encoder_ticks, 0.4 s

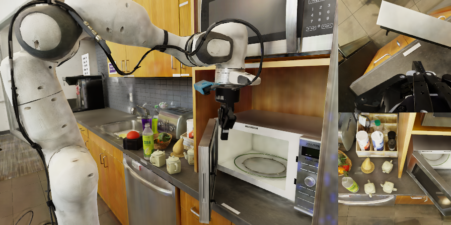R joints -18 -16 -14 -121 -2 103 17, 386 -254 290, -3 5 -100, 75 66 1, 0. Camera -231 -559 504, 74 65 -19, 65 -76 -4
1841,1871,1886,671,2021,3219,2243,0

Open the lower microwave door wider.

1836,1876,1884,640,2015,3260,2255,0
